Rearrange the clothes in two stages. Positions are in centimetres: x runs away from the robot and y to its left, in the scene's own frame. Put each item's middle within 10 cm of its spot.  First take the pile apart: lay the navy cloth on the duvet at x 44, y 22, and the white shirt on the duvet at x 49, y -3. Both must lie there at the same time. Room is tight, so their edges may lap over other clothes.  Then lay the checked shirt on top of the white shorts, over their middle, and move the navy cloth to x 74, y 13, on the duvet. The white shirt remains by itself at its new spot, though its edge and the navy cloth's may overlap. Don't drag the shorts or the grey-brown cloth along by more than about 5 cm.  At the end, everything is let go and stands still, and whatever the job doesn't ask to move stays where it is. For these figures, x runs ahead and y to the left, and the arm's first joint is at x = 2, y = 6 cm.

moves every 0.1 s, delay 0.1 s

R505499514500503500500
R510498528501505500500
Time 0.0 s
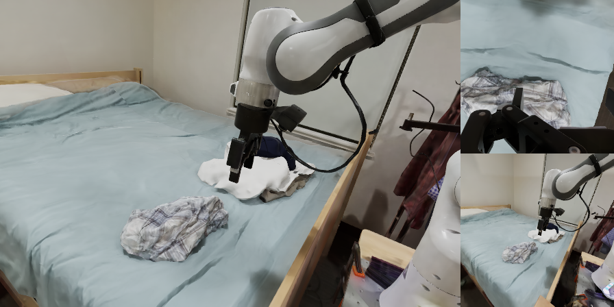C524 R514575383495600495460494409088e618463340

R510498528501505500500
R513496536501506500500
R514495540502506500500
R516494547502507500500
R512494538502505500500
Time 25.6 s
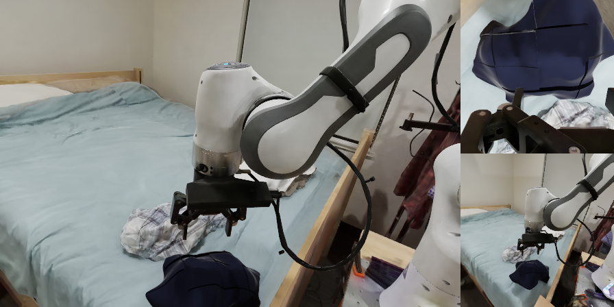C524 R499595357498600502403499476087e599466344

R518440549498497498500
R519455553498496499500
R518469550498496499500
R517480545498495499500
R512486529498496498500
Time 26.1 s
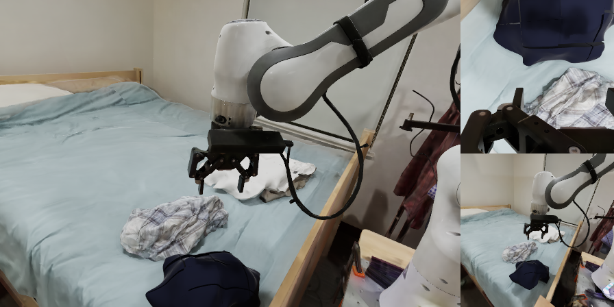C524 R504582375498600502404499472087e608464344

R512487529499496498500
R511486531499496498500
R513485539499496498500
R511486532499497498500
R511486535499497498500
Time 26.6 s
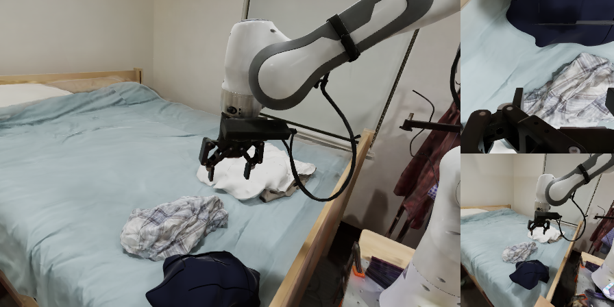C524 R508581388498600501405498468087e609464346

R511487537499496498500
R511487542499495498500
R509488534499496497500
R509489536499496497500
R508489538500496497500
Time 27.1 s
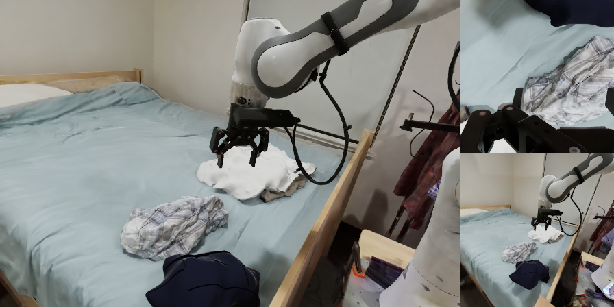C524 R513579403498600501406498465087e609464348

R510488544500496497500
R508489536500496497500
R509489538499496497500
R509489539499496497500
R510489544499496498500
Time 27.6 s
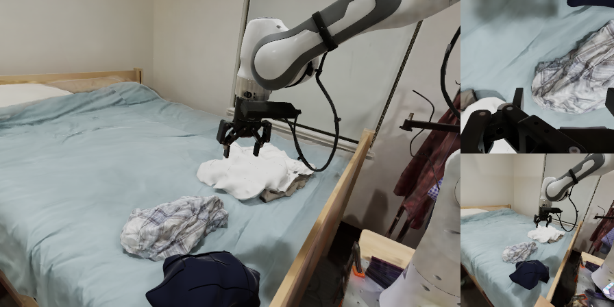C524 R517578417498600501408498461087e607465351

R508489536499496498500
R508489537499496498500
R507489537499496498500
R508488542498496498500
R506489534498497498500
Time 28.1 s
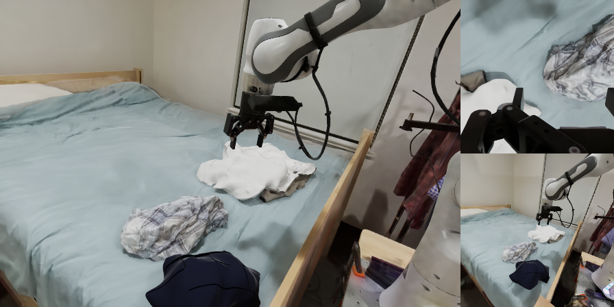C524 R521577432498600502410499457087e604466355

R506490536498496498500
R505490537497496499500
R506489542497496499500
R504489533497497499500
R504489535497497499500
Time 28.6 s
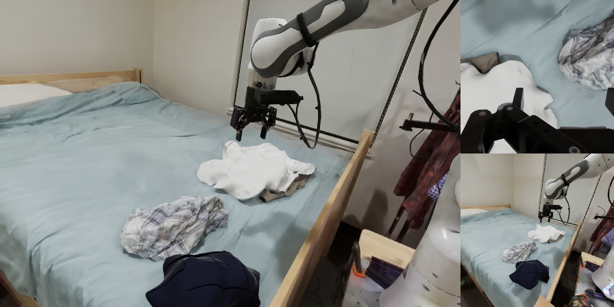C524 R526576446499600503411501454087e600467360

R504490536497496499500
R505489542497496500500
R503490534497497500500
R504490536497497500500
R503490537496496500500
